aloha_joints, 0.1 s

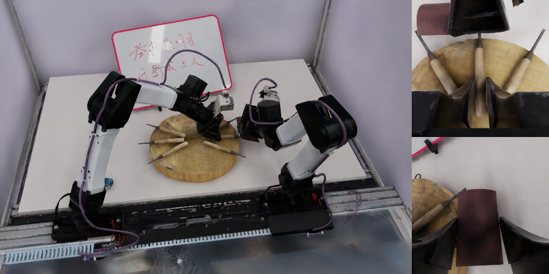R joints 16 70 11 35 8 25, 305 -227 67, 91 11 -41, -4 -94 -33, 66. L joints -48 119 81 -12 34 33, 276 -118 64, -6 -77 -64, -100 6 2, 15. Camera -739 62 1041, 72 -10 -69, -13 -99 0
[-0.836, 2.077, 1.416, -0.215, 0.587, 0.568, 0.18, 0.276, 1.219, 0.187, 0.611, 0.148, 0.429, 0.78]

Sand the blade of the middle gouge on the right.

[-0.840, 2.101, 1.394, -0.261, 0.572, 0.568, 0.00, 0.332, 0.984, 0.147, 0.274, 0.188, 0.484, 0.55]
